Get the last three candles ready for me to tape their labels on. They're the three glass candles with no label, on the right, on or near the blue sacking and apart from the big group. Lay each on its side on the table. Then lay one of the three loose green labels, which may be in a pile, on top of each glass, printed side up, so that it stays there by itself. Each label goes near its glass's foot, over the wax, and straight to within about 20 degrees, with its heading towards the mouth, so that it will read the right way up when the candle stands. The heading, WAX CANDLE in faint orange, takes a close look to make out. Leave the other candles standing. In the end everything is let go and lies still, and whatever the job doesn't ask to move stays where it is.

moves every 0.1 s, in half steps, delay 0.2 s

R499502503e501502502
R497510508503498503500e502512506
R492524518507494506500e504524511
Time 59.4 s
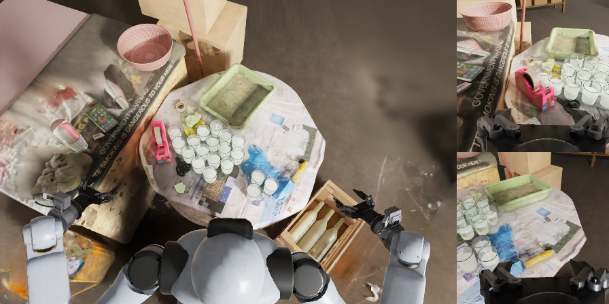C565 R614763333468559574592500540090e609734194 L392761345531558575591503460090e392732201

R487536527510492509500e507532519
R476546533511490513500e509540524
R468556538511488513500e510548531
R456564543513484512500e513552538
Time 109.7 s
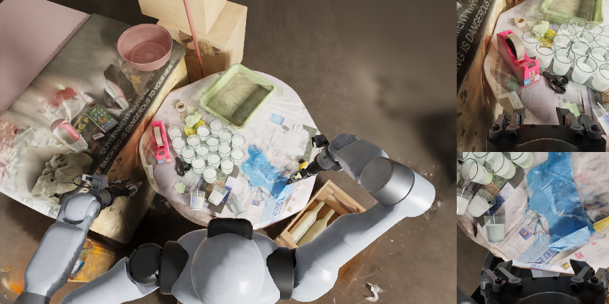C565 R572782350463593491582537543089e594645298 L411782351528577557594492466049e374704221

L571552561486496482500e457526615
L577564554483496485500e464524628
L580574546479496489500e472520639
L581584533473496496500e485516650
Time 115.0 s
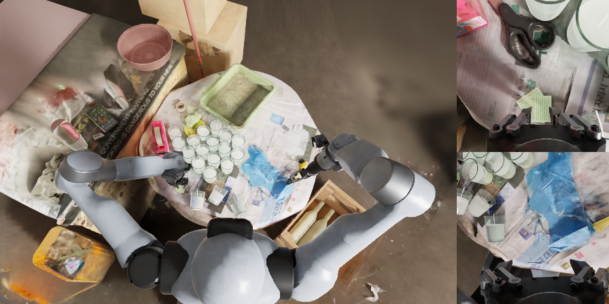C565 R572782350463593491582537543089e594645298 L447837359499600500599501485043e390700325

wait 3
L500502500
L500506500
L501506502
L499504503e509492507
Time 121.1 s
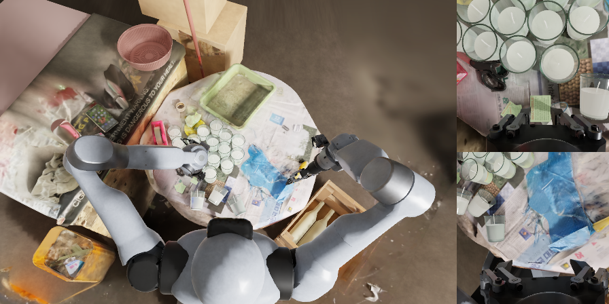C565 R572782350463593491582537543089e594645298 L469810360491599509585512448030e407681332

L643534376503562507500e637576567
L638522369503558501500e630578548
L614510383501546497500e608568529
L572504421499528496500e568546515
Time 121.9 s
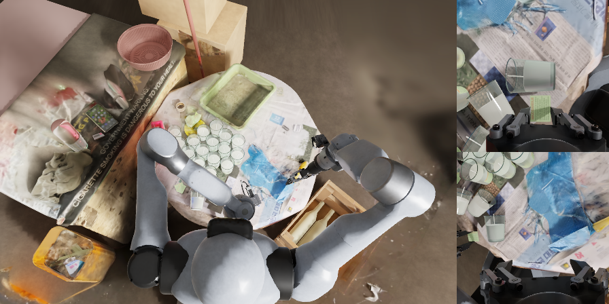C565 R572782350463593491582537543089e594645298 L508818327491598519541521411030e447701350

hold
L523512508e528496500
L563532525e575492499
L573536538e585492497
L539518530e546496497
L508504516
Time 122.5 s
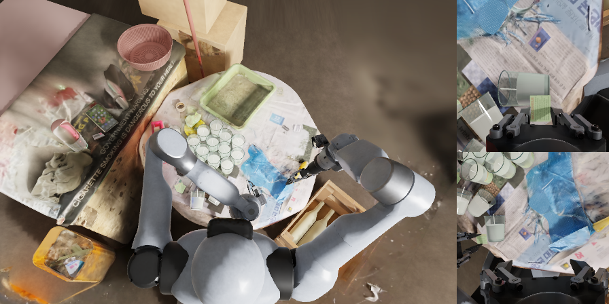C565 R572782350463593491582537543089e594645298 L518823330492598518540520411030e453700350

L500500504
hold
hold
L499500503500500500514
L499500503500500500508
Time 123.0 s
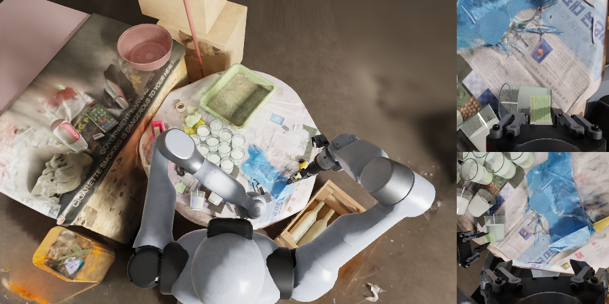C565 R572782350463593491582537543089e594645298 L519823331491598519540521411030e457700350

hold
hold
hold
hold
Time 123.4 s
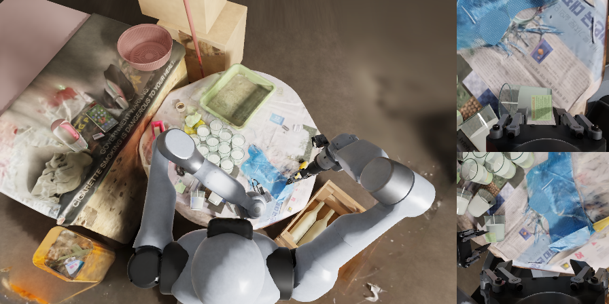C565 R572782350463593491582537543089e594645298 L518823331491598519540521411039e456699349

L501484497
L502468495
L482452509499496496506e444486500
L459446522495490493506e402480497
L440446534491482488500
L435444538490482487500
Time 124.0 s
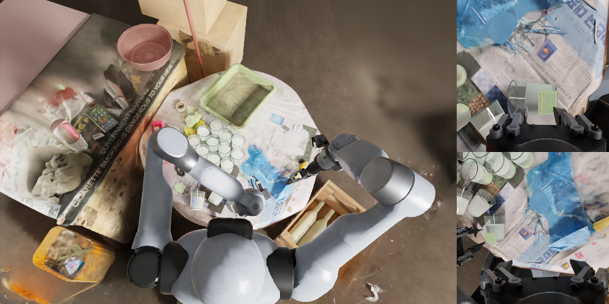C565 R572782350463593491582537543089e594645298 L516816333492598518543520412041e450696349

L431444544493482488500e379440459
L434444540493482488500e394434449
L427444545494482490500
L427446545492482490500
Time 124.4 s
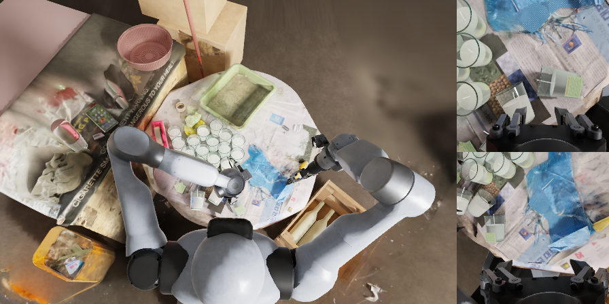C565 R572782350463593491582537543089e594645298 L501804342500600510557508418044e424683340

L423444551495482491500e489346406
L416444560497478493500
L427454550496482495500
L442462539496486495500e520426436
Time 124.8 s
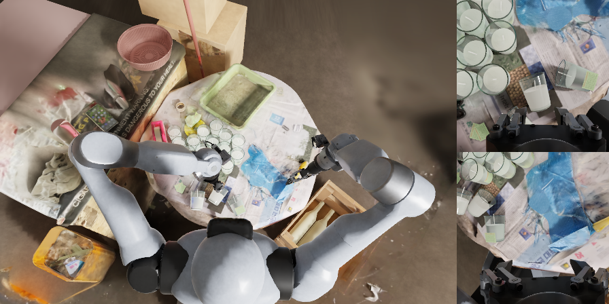C565 R572782350463593491582537543089e594645298 L489794349508600504566498425044e416663327

L466478524499492498500
L485494512
hold
hold
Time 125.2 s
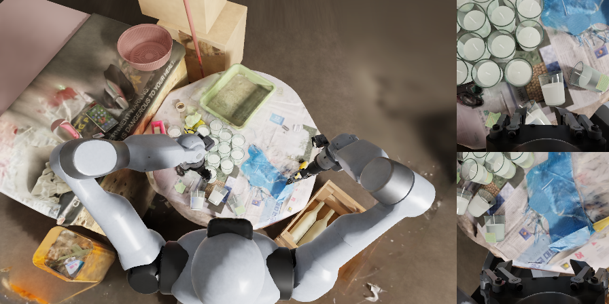C565 R572782350463593491582537543089e594645298 L479788356511599502572494431044e417651317

L492520507500496500500e498512511
L469568525498484501500e487544539
L428628536496468501500e473584564
L390676525494458507500e464614574
L363692500491458516500e464626568
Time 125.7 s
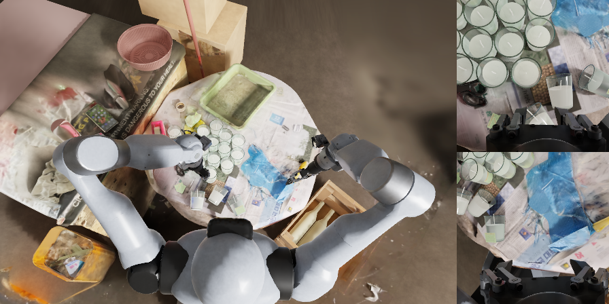C565 R572782350463593491582537543089e594645298 L473801361511599504579494439044e414659322

L366670475490464519500e469614548
L406612472494476513500e478574526
L459546484498490505500e491530510
L492510497
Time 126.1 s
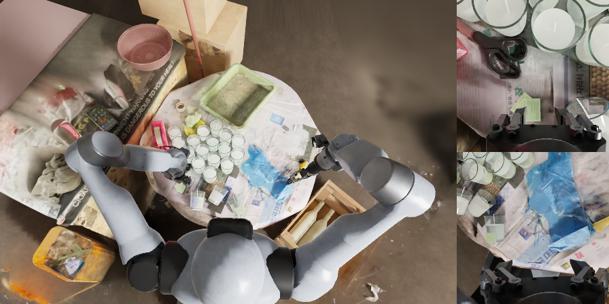C565 R572782350463593491582537543089e594645298 L448833359499600501592501461044e409677332

hold
hold
hold
hold
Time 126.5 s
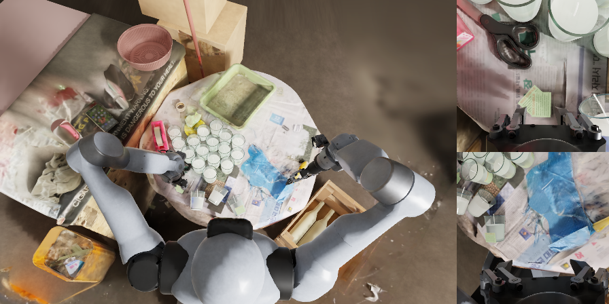C565 R572782350463593491582537543089e594645298 L447834359499600501593501462044e408680333

L501504502
L501508502500502500500
L503510501
L503508501500504500500e524496512
L503508503e527494513
L497506503
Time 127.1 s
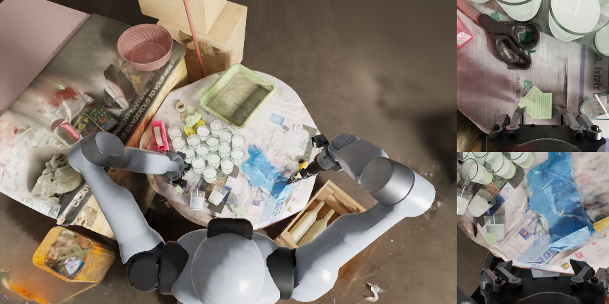C565 R572782350463593491582537543089e594645298 L447836359500600500592500461044e409681334

L498504501
L499504498
L500504500
L500504500e520494507
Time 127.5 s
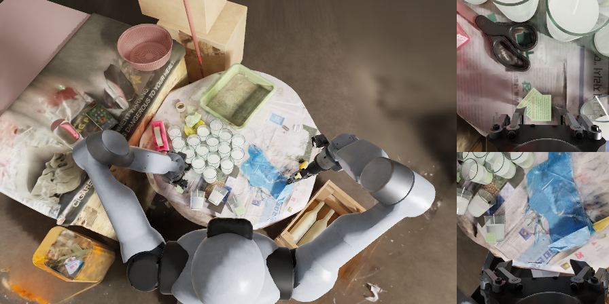C565 R572782350463593491582537543089e594645298 L447837359499600501592501460044e412681336

L500504500e523492508
L498502501
L498502501
L500504500
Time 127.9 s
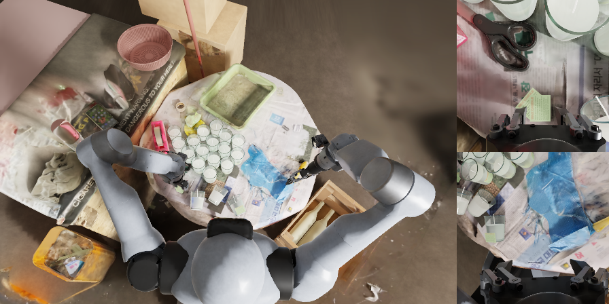C565 R572782350463593491582537543089e594645298 L447838359499600501592501460044e414680336

L500506500
L500500500
hold
L500498500
L500496500
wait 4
L500500496500500500482
L499500498500500500482
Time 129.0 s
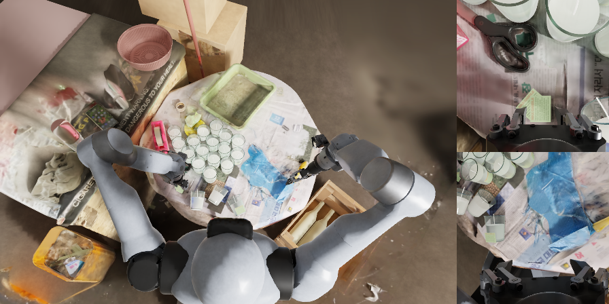C565 R572782350463593491582537543089e594645298 L447838359499600501592501460044e414680337

L500500500500500500488
hold
hold
hold
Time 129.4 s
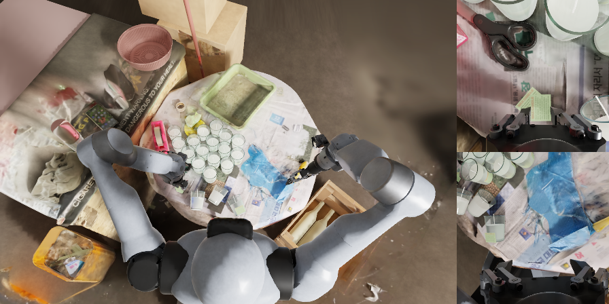C565 R572782350463593491582537543089e594645298 L447838359499600501592501460030e414679336

L500500500500500500506
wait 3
L499482498
L497462497
L484442470502514499500
L471430442504526500500
L470434428502526499500e479424440
L473442431502524499500e490430442
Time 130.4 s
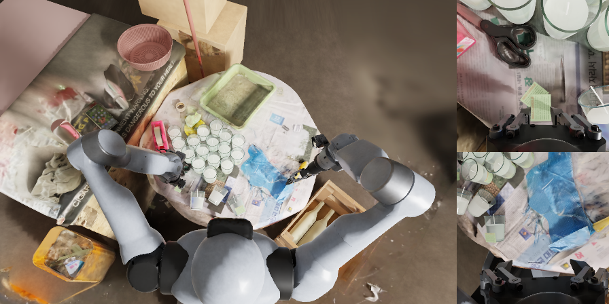C565 R572782350463593491582537543089e594645298 L444827355499600503587503451030e411671330

L480468460501512502500
L495492482
L500500496
L500500496
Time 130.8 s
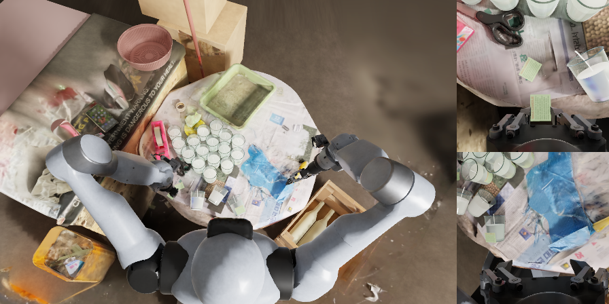C565 R572782350463593491582537543089e594645298 L440820347499600504582503443030e408661321

hold
L500500496
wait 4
L500500500501506502500e503498501
L500500500504518505500e515494505
L506500498507534508500e530490512
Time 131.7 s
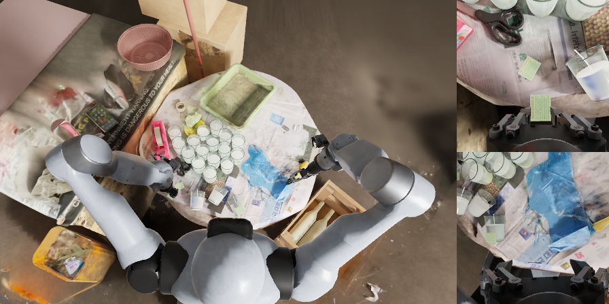C565 R572782350463593491582537543089e594645298 L440820346499600504581503442030e410661322

L510498494509546512500e544486515
L520496490511556513500e554484518
L532496483511564511500e561484519
L541498473507568508500e565486518
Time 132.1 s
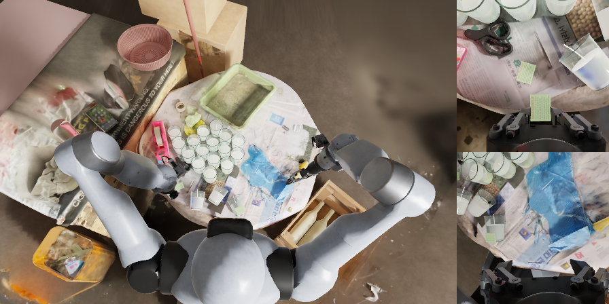C565 R572782350463593491582537543089e594645298 L442819347494599514557515419030e417658324

L548498469505566507500e564488516
L546498463502560506500e561490513
L547500460501552502500e553492510
L536500465500540500500e540496508
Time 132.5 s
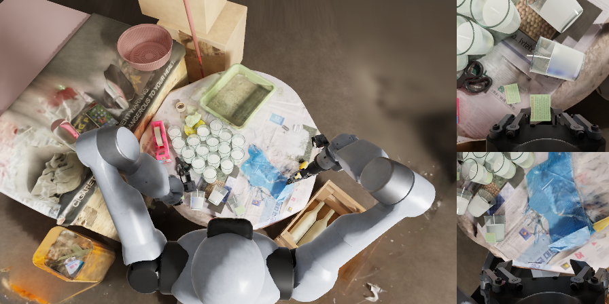C565 R572782350463593491582537543089e594645298 L452818342497598521512521403030e429656327

L523500476499524498500e523498504
L509500490499508498500e509500501
hold
hold
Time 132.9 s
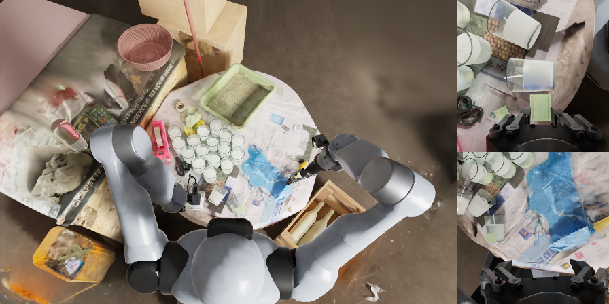C565 R572782350463593491582537543089e594645298 L457818337501598521494521402030e436655329

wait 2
L522512502e515516516
L566532500e538546543
L581538494e542556548
L553522492e523532527
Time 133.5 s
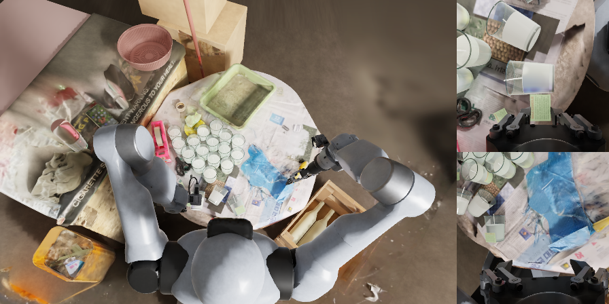C565 R572782350463593491582537543089e594645298 L462820338500598521495521402030e438657331

L516506498
L501500504
L501500504
hold
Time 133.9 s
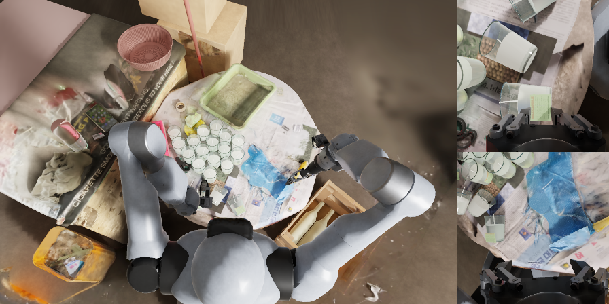C565 R572782350463593491582537543089e594645298 L468823336502598521494521402030e442663335

hold
hold
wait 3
L500500500500500500514
L500500500500500500508
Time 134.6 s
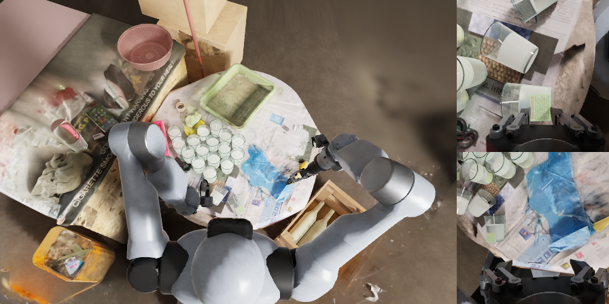C565 R572782350463593491582537543089e594645298 L468823337502598521494521402030e442663335

hold
hold
hold
hold
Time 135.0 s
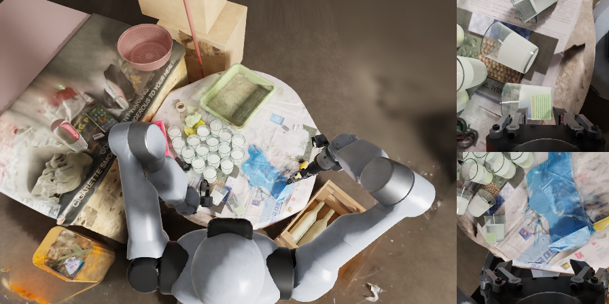C565 R572782350463593491582537543089e594645298 L468823337502598521494521402039e440661334

L499482498
L497464497
L478444521492494490521e394450438
L459434544482488481521e358444411
L450436571485482478514
L451444573488486481500
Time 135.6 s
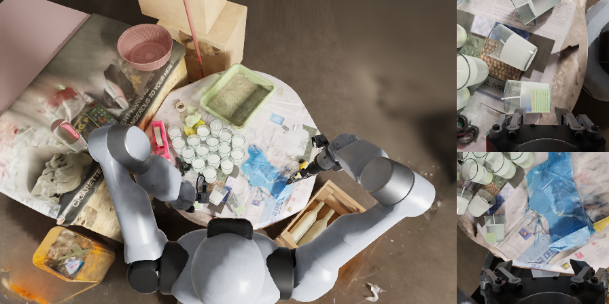C565 R572782350463593491582537543089e594645298 L465814338508599512498512401056e429655326

L467468547496490491500
L484490525
hold
hold
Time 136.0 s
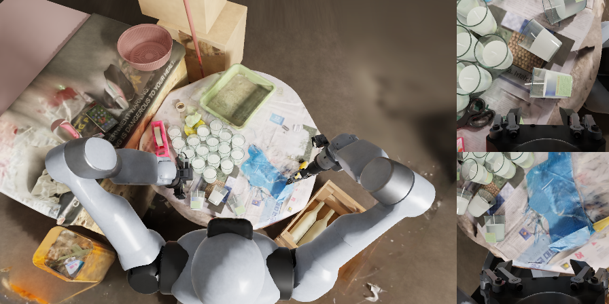C565 R572782350463593491582537543089e594645298 L459806347515598508505507400059e417650315

L492512507498494501500e505508513
L475542531494480507500e518528542
L455578556490466513500e538556577
L449604567491460514500e549580595
L448614561491460516500e549594593
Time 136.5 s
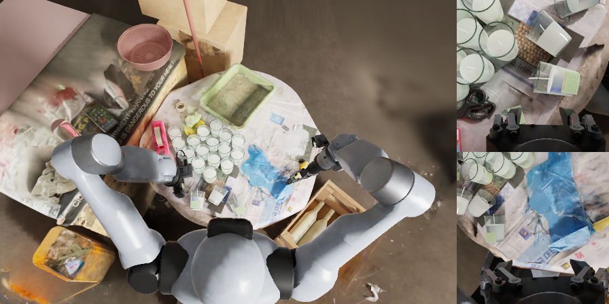C565 R572782350463593491582537543089e594645298 L454815353511599505520503402059e420656323

L459606544491468516500e542590576
L477572528495482510500e529564547
L492530514499494503500e514526518
L498506505
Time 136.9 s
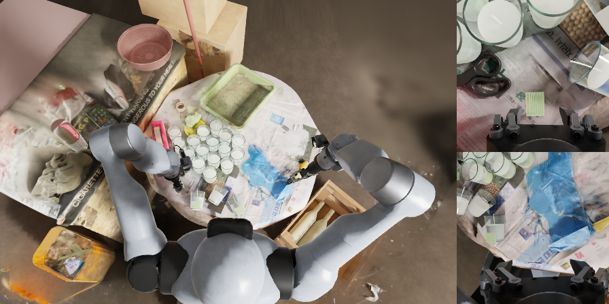C565 R572782350463593491582537543089e594645298 L446835362500600501542501409059e428670337

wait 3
L500504500
L498506501
L498508501
L499510503e481514501
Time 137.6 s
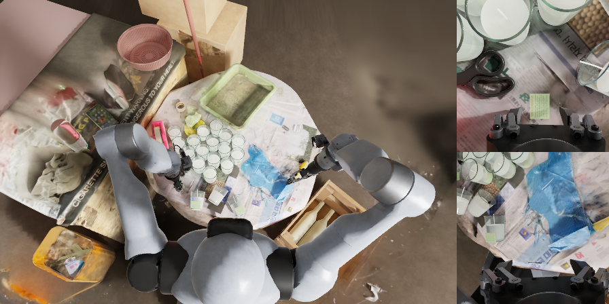C565 R572782350463593491582537543089e594645298 L445836362500600501543501409059e428673339

L499508503e477514500
L503504501
L501502504
L501504502
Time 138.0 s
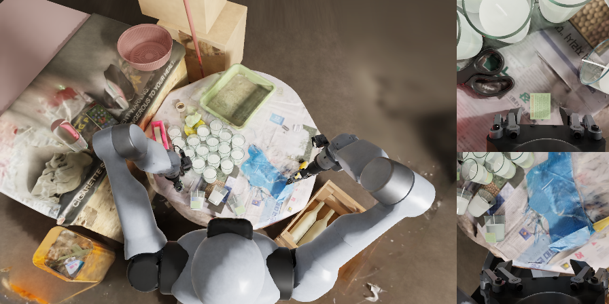C565 R572782350463593491582537543089e594645298 L445837362500600501543501409059e426675339

L500504500
L500504500
L501504502e484508498
L501504502e482510498
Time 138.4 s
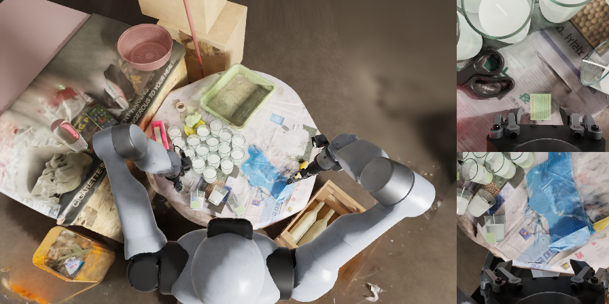C565 R572782350463593491582537543089e594645298 L445838362500600501543501409059e426676339

L503504501
L503504501
hold
L500500500
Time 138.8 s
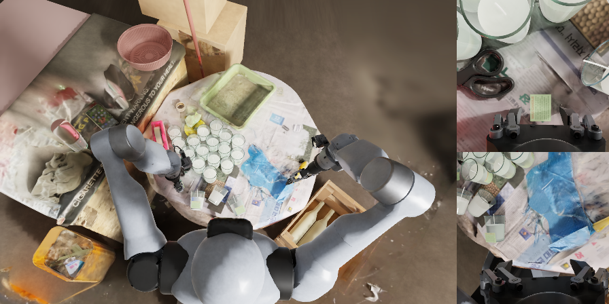C565 R572782350463593491582537543089e594645298 L445839362500600501543501409059e424676339

hold
L500498500
L500496500
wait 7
L500500500500500500466
L500500500500500500466
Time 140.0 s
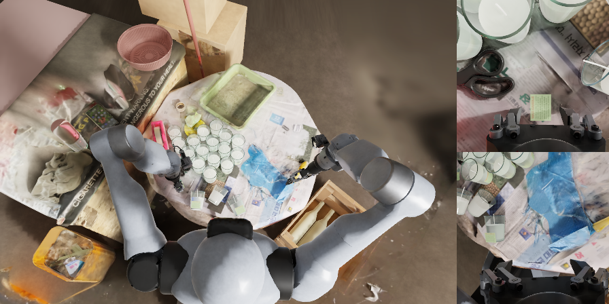C565 R572782350463593491582537543089e594645298 L445838362500600501542501409059e424676339

L500500500500500500477
L500500500500500500494
L500500500500500500495
L500500500500500500495
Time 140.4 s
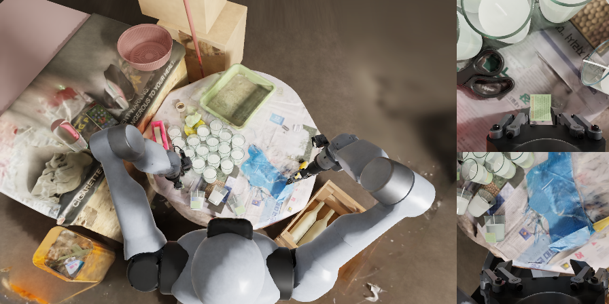C565 R572782350463593491582537543089e594645298 L445838362500600501542501409031e424675338

L500500500500500500495
L502482499500500500505
L502464499
L512452498504514499500
L518450491506528498500
L527450485506534498500
L527452485506536498500
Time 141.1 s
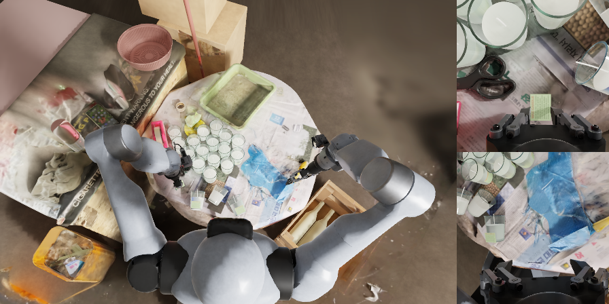C565 R572782350463593491582537543089e594645298 L447830362501600503533503406031e424668335

L528452485506538498500
L527452485506538500500
L523460487506532500500e491468471
L521466488504526499500e484476474
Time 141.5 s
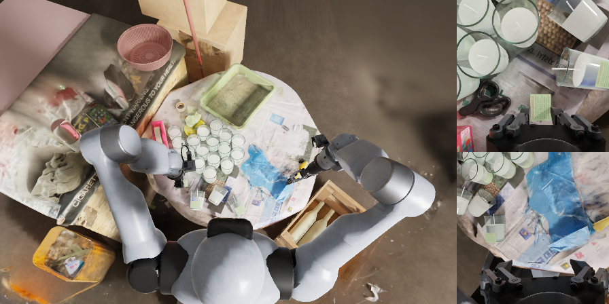C565 R572782350463593491582537543089e594645298 L454819360504600508505508400031e426660329

L516482492501512497500
L506494498
hold
hold
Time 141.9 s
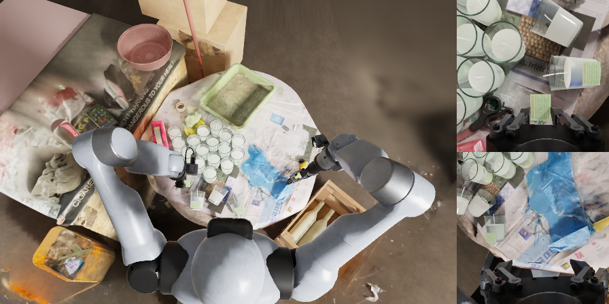C565 R572782350463593491582537543089e594645298 L456815359505599509494510401031e425656326

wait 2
L530492495504518500500e520492501
L600478476516556502500e563478501
L654472445520586503500e599470500
L632480430513572501500e585478497
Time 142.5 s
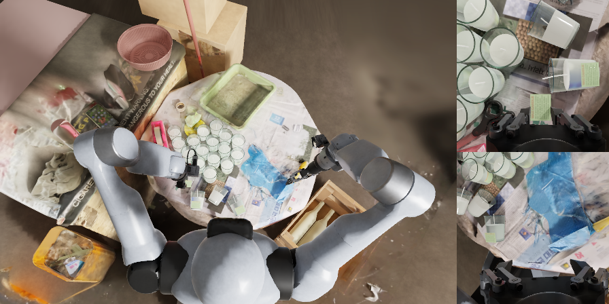C565 R572782350463593491582537543089e594645298 L465813358506599515476516404031e430654326

L558492456504532500500e538490498
L512498487500506500500
hold
hold
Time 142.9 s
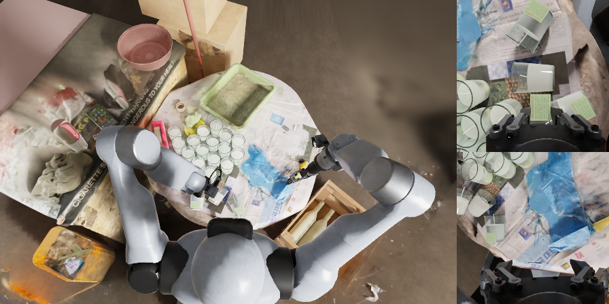C565 R572782350463593491582537543089e594645298 L481810349511598518448521417031e443652327

hold
L517526494e528520521
L548576475e581562559
L556592461e594578565
L532552471e552546534
L508514493
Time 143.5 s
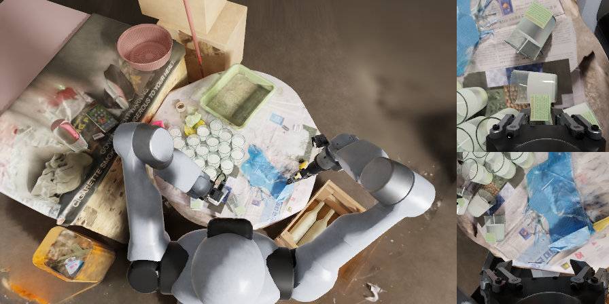C565 R572782350463593491582537543089e594645298 L489822345511598518449521417031e449657332

hold
hold
hold
L501500502500502500514
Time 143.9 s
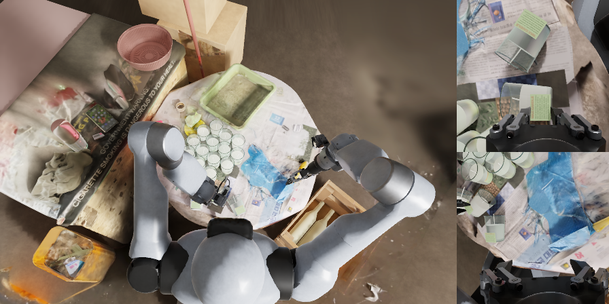C565 R572782350463593491582537543089e594645298 L490823344511598518448521417031e454662335

L501500502500502500508
hold
hold
hold
